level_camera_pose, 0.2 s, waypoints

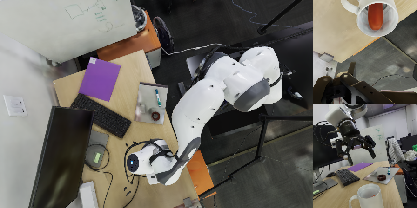R 68 901 -267, 47 85 -26, 48 0 88, 88. Camera 1126, 0 100 9, 100 0 0
R517725183547585474548500588088

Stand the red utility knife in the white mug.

done
